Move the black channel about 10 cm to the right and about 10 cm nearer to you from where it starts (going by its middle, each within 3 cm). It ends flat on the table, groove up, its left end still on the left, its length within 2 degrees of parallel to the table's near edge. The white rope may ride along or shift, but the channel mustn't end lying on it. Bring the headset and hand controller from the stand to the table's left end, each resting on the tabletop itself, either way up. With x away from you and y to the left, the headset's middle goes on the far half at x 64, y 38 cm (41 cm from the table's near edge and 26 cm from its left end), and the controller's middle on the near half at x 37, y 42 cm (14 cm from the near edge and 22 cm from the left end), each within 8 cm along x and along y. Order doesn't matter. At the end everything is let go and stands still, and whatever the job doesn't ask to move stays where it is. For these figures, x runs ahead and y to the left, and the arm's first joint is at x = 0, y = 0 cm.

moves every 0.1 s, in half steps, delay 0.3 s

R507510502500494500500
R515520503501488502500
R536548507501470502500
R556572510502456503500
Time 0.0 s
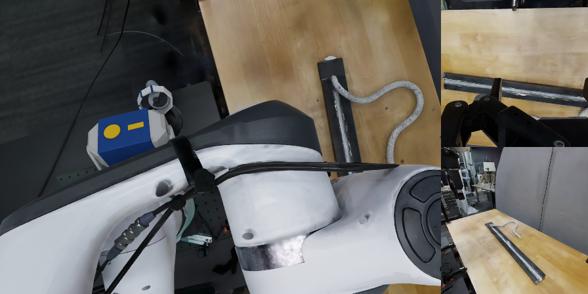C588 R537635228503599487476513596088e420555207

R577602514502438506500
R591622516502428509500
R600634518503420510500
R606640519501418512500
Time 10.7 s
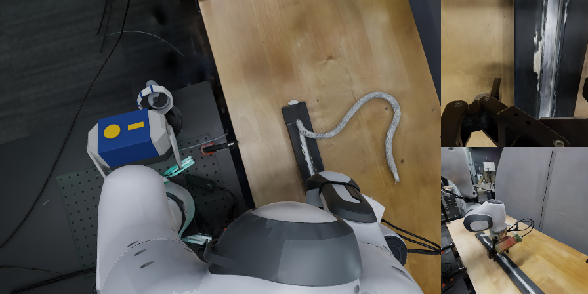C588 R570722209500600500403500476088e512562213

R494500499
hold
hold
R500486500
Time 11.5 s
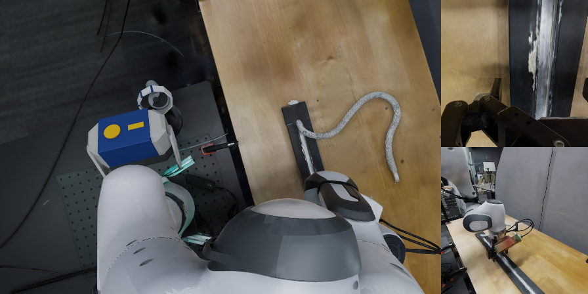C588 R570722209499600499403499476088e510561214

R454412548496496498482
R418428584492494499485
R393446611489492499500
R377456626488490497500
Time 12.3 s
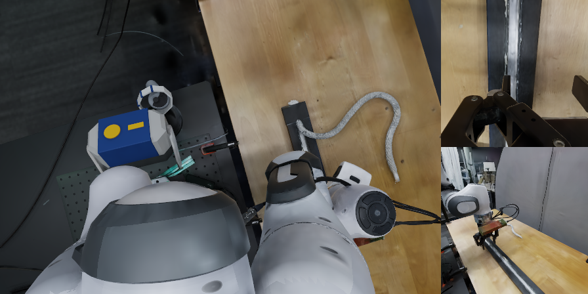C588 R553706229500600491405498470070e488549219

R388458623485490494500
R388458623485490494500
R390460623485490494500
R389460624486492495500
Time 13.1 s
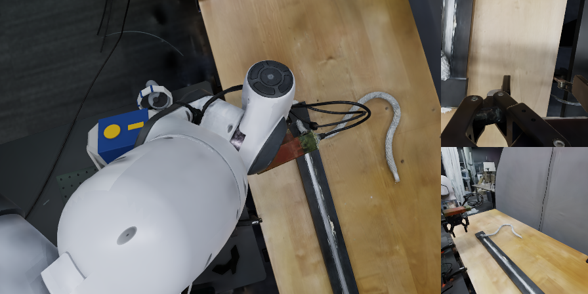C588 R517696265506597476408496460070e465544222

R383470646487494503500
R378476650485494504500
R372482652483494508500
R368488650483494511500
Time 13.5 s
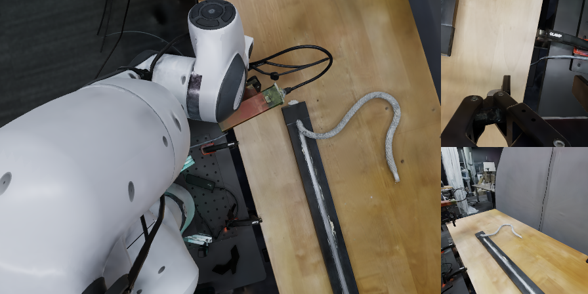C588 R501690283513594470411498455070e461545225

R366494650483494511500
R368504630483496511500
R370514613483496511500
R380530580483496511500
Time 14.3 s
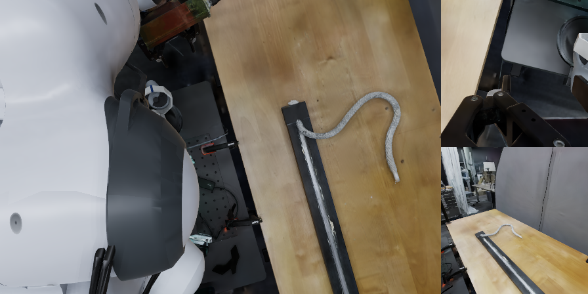C588 R468685312518589459414493449070e468550246

R410564471492496506500
R428552480495498506500
R443542489498498507500
R460530501501500507500
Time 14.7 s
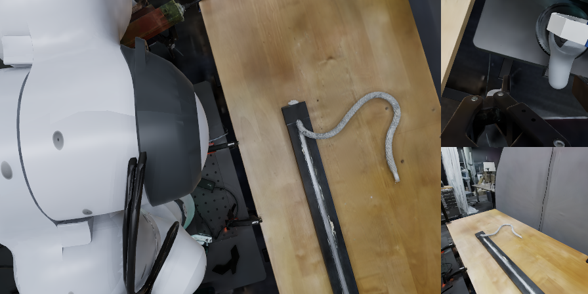C588 R455693308519587454416490447070e469554254

R469520509502500509500
R474516512502500509500
R475514514502500509500
R475514514502500509500
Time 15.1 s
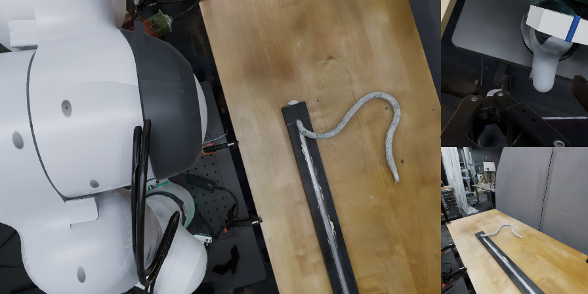C588 R451697305520586452416490447070e469555257

R475514514502500509500
R479512512501500507500
R485508509
R491504507
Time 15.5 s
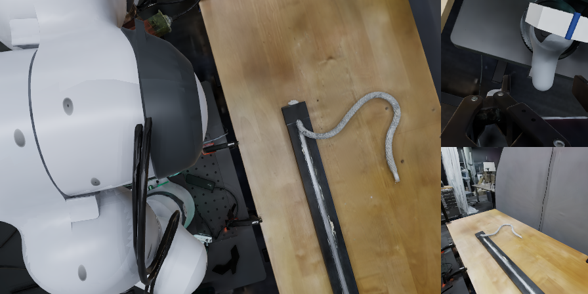C588 R450697306519586453416489447070e469556257

R496500505
hold
hold
hold
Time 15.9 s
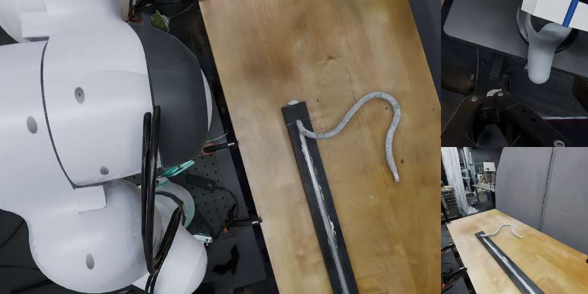C588 R448699307517587453416487447070e470557259

R500498497
R500498497
R500498497
R500498497
R500498497
R500498497
R500498497
R500498497
R500498497
R500498497
R500498497
R500498497
R501504489
R501510482499498498500
R503524465
R506536455498496497500
R508548455
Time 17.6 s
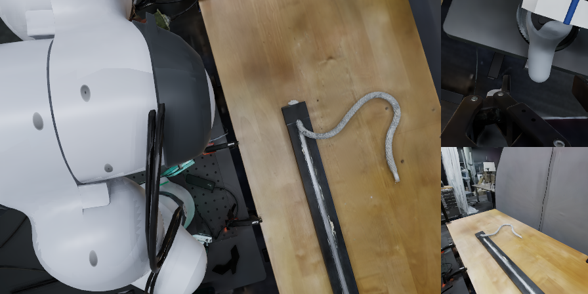C588 R448699306517586452416487447070e470557259

R512558463
R513558475
R514556482
R511544491
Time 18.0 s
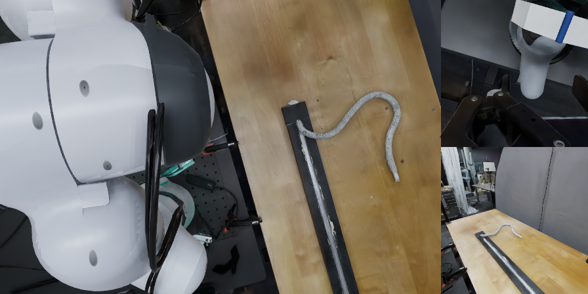C588 R449703299518585450417486446070e470557260

R509536498
R505526504
R505520506
R503516508504498499460
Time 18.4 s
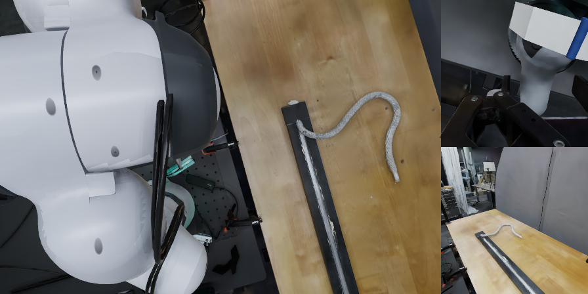C588 R450708296518584450417486446070e471559261

R505516509504498499460
R504514505504500499460
R502510503503500500460
R501506502500500500460
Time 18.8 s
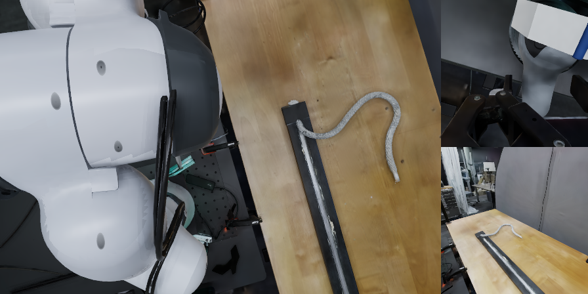C588 R450709296518585451417486446056e472559262

R500500500500500500464
R500500500500500500467
R500500500500500500467
R500500500500500500467
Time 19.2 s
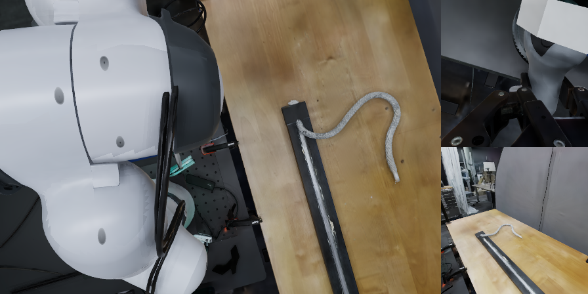C588 R450711296518585451417487446034e472560263

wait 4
R498492504
R498482507
R494462515
R492442522
R490434523
R491430517
R493442508
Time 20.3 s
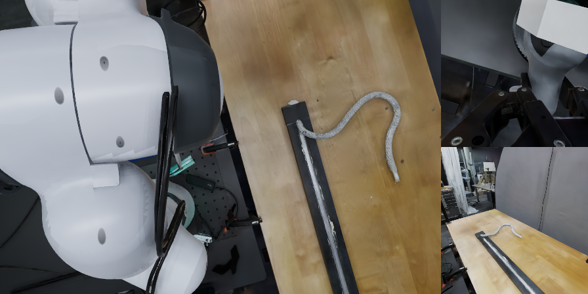C588 R450710298518586452417488446034e472559262

R496454498
R497464492495498504490
R495470491494498505490
R497472490494500505490
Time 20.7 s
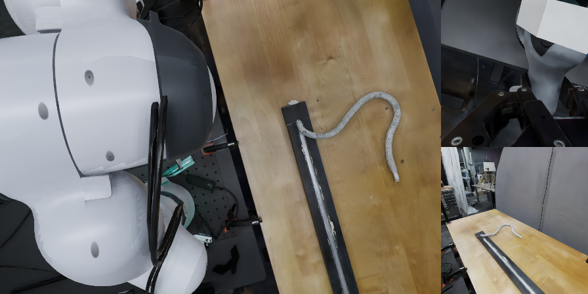C588 R449705301520586454417490446034e470558260

R497472490495500504490
R498474494
R500480497
R502488499
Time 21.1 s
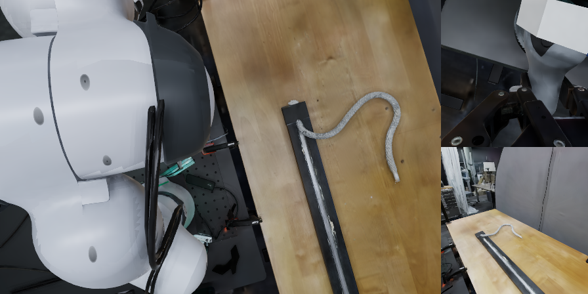C588 R449704300519586452417488446034e470557259

R502498499
R500504497
R499506496
R500506497
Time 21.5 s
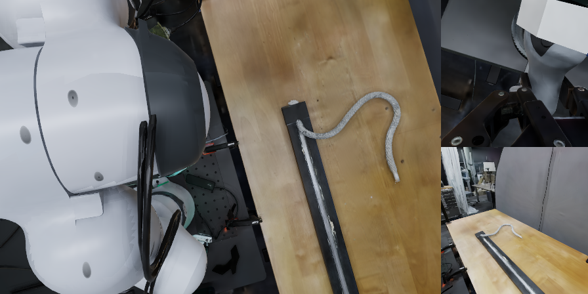C588 R449701301519586452417487445034e469556257

R499506498
R498504501
R497504502
R498504504
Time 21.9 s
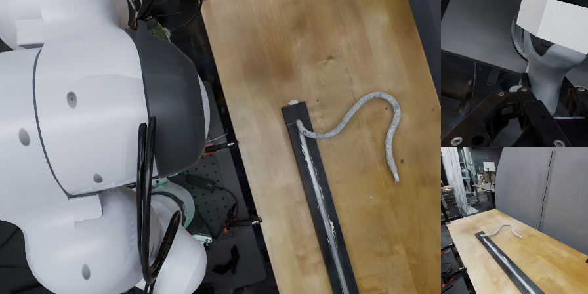C588 R449701300519586452417487446034e469556257

R498504504
R498504504
R498504504
R498504504
R498504501
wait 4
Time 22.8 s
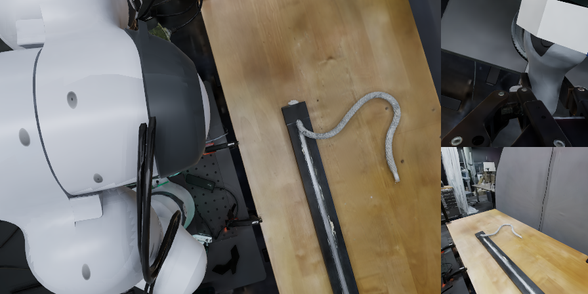C588 R449701300518586452417487446034e470556257

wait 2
R514496512502504499490
R526492523503510500490
R560480552507524499490
R589470578513534500490
R616472590516548501490
R627476592520556502490
R632490582522564503490
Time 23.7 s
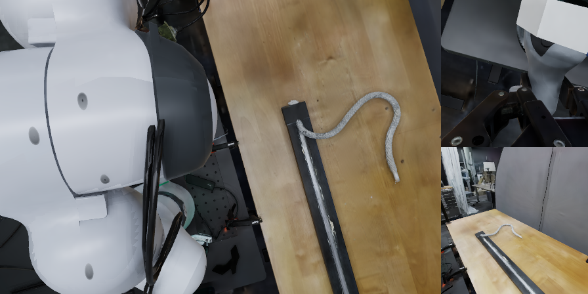C588 R455700305514587453413488452034e472556257

R632500575524568502490
R630508569524570502490
R627514569524572502490
R624518571522572503490
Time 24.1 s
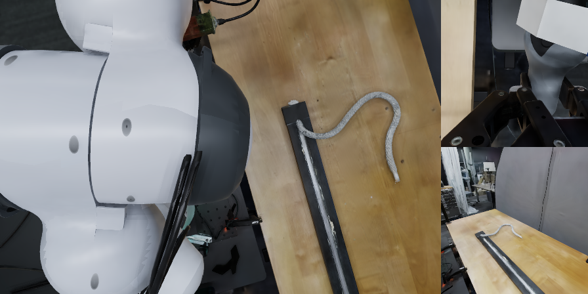C588 R476699318500592461403491479034e479557255

R625522573522574503490
R626524577522574503490
R628524577524572504490
R628524577524572504490
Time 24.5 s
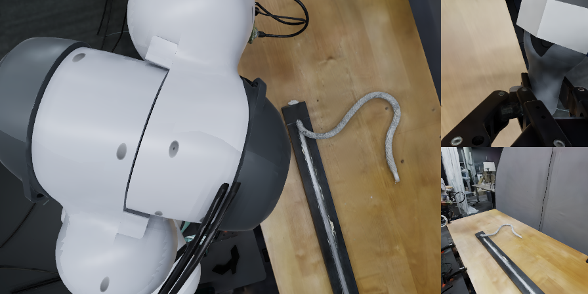C588 R497700327488596476401491514034e487559254

R628526577524570504490
R610538569518560504490
R592550560515548503490
R560570547508532504490
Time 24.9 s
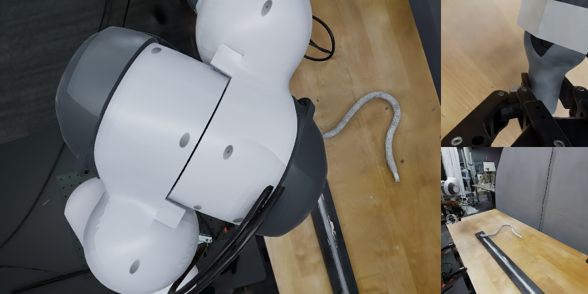C588 R517703337482598495413486547034e496563255

R535584536505518504490
R518578527502510503490
R510568523501506502490
R508544517
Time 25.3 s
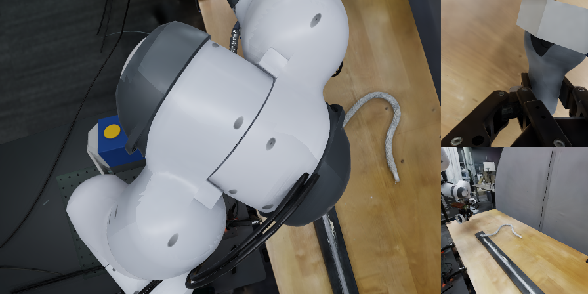C588 R529711342481598505423482562034e503570258

R507526515
R507512512
R506504511
R505502509
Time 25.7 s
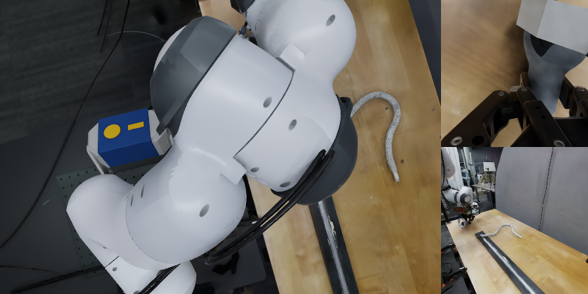C588 R530720343479598507425480563034e507576261

R503502508
R503502508
R502502506
R501502504
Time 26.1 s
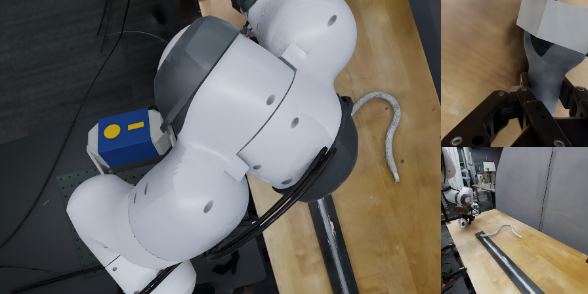C588 R530720344479598507425480563034e508577262

hold
hold
hold
hold
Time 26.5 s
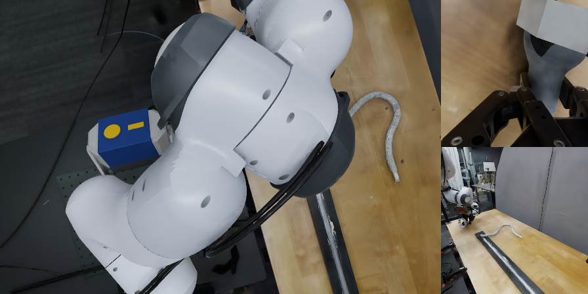C588 R530721345480598507425481563034e507577263

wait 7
R499500498498500501527
R499500498498500501527
R499500498500500500527
R500500500500500500518
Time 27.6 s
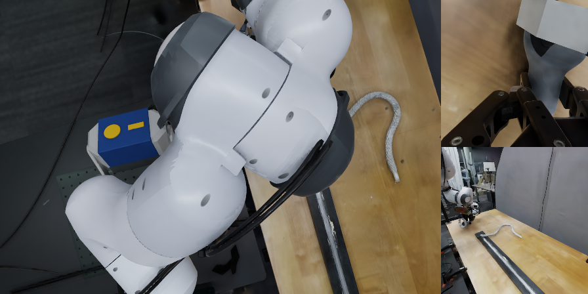C588 R531721345480598506425481564034e507577263

R500500500500500500509
hold
hold
hold
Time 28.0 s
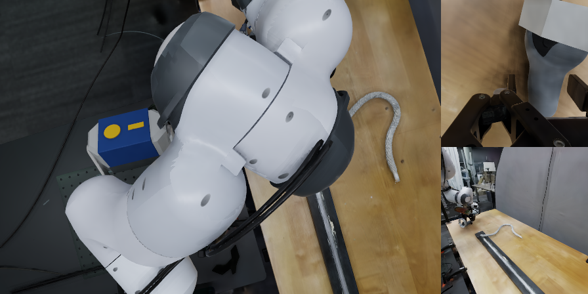C588 R530721345480598506425481564060e507577263

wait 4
R500488500
R500474500498502501500
R500434500492504503500
R499396498488508507500
R493360491482512509500
R485336484477516513500
R465352459469522519500
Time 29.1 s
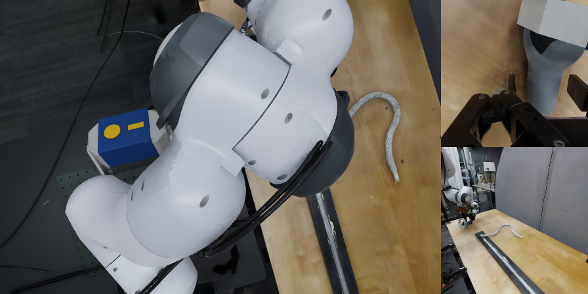C588 R531717345478598503427482565060e505575262

R451378440463528524500
R432420416455534530500
R422452399447538533500
R419472389444540536500
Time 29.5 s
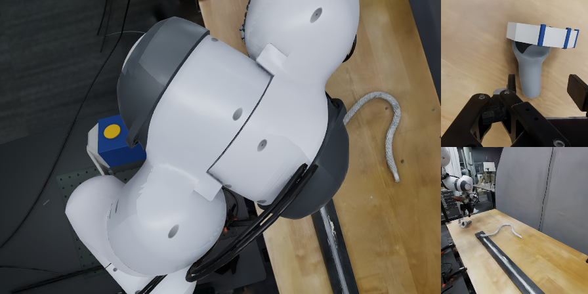C588 R529695340471595490434488574060e501568258

R417478387443542537500
R417478390443542537500
R415478391443544537500
R415480391443544537500
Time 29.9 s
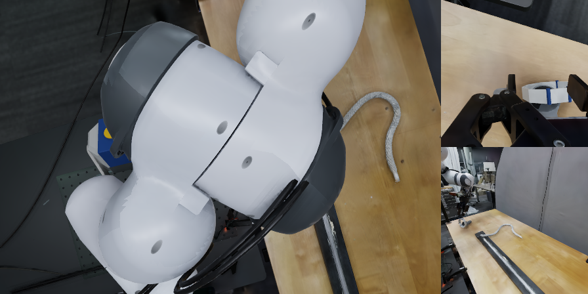C588 R518688322453583470450503587060e500566256

R413482391443544537500
R413480391441544535500
R411480392441544535500
R411478392441546535500
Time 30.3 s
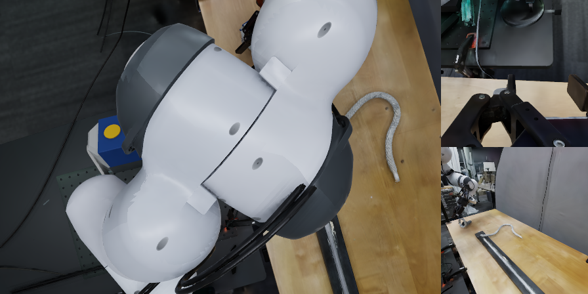C588 R507685304432561458466525591060e503567255

R409478393441546535500
R411476392441546535500
R409476393441546535500
R418478407446542532500
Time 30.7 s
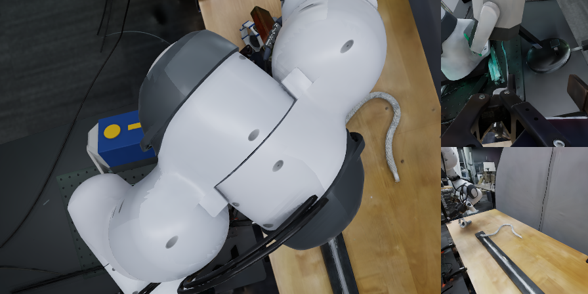C588 R495682286416534458477548585060e506569253

R425478419451540528500
R443482446465530520500
R457486468475524514500
R470490490486516508500
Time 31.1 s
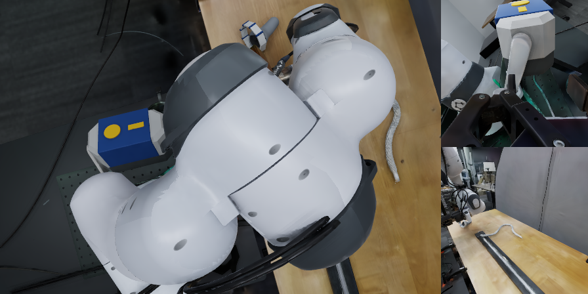C588 R485679269405508469482568571060e510570250

R481492505492512503500
R486494511497508502500
R489494511498508501500
R490496513500508500500
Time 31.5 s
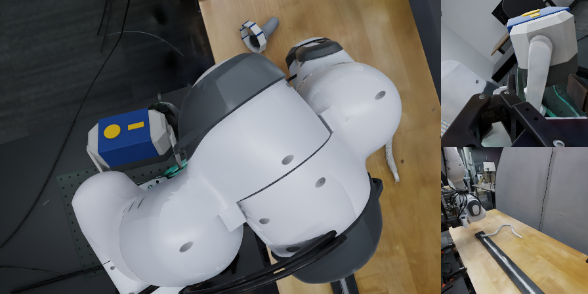C588 R480678264403500475483575564060e512570248

R490496513500508500500
R492496509500506500500
R495498504
hold
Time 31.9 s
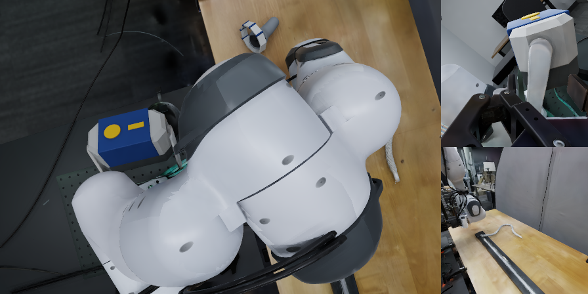C588 R480677265403499477484575564060e512570248

hold
hold
hold
hold
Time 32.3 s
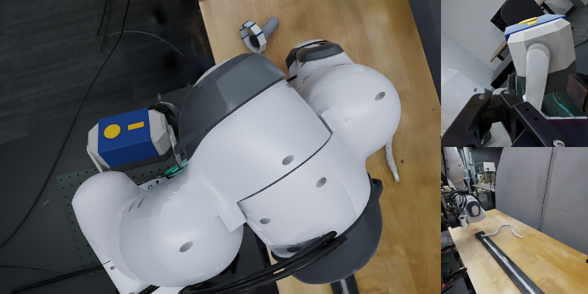C588 R479677265402498479484575564060e512570248

hold
hold
hold
hold
hold
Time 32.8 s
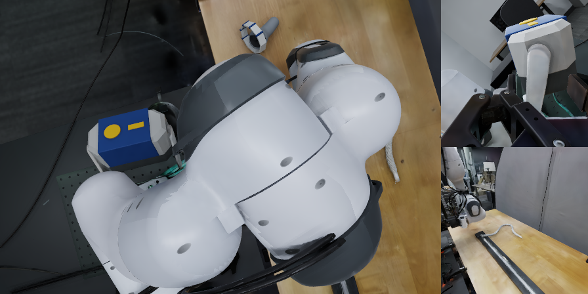C588 R479676265402499479485575565060e512570248

hold
hold
R490502500
R483502501497500502500
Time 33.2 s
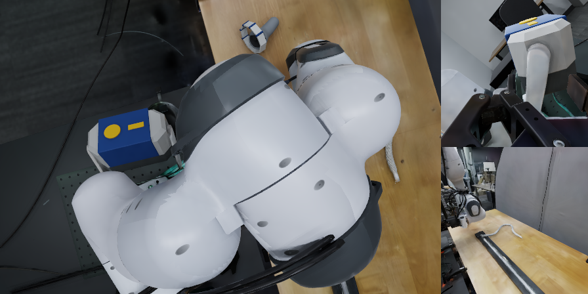C588 R479677265402499479485575565060e511570248

R464500500495500504500
R449500499492502506500
R444500496492500503500
R444498493
R454496493
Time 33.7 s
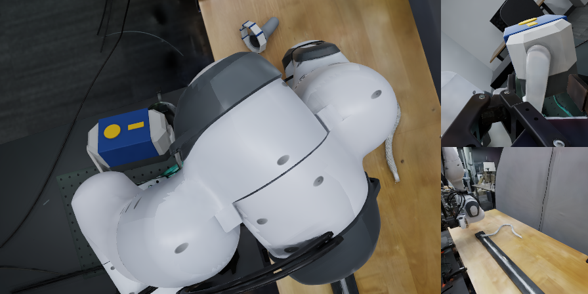C588 R475677265402497479484576563060e511570249

R462494497
R474494500
R483494501
R488494501
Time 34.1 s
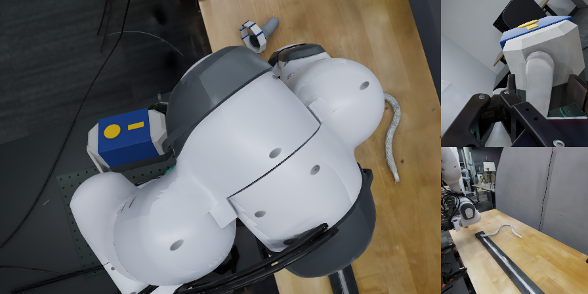C588 R468678264402496479483577561060e509569250

R494496502
R495496504
R495496504
R495496504501500502460
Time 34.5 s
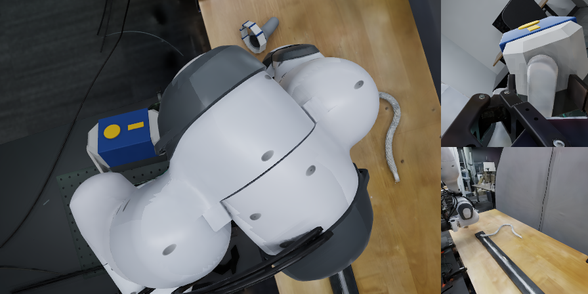C588 R466677264402496479484577562060e508568249

R495496504501500502460
R497496502501500502460
R497496500500500500460
R500498500498500501464
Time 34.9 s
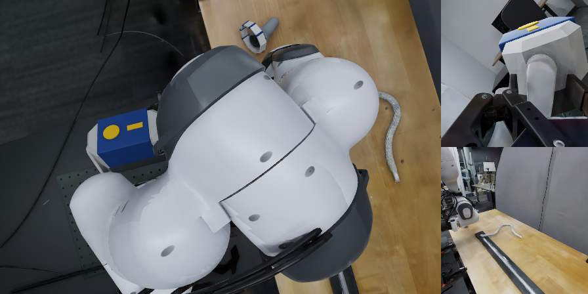C588 R466677264402496479484577562047e508568249

R500500500500502500471
R503502500500500500470
R503502500500500500470
hold
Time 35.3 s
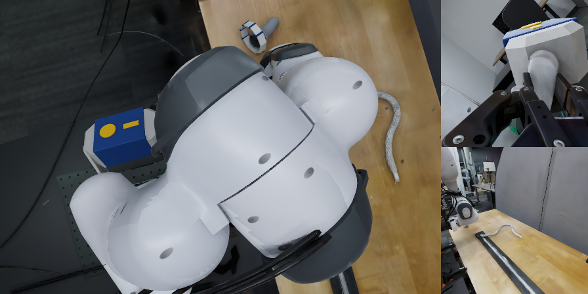C588 R466677264402496479484577562030e508567249

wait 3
R501496502
R501490502
R501474504
R501458507
R501452507
R502450506
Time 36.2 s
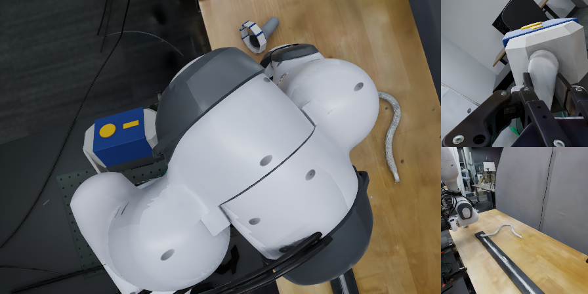C588 R466676264402496479484577561030e507567248

R500454503
R496458501501502507490
R493462498499502508490
R493464498497502510490
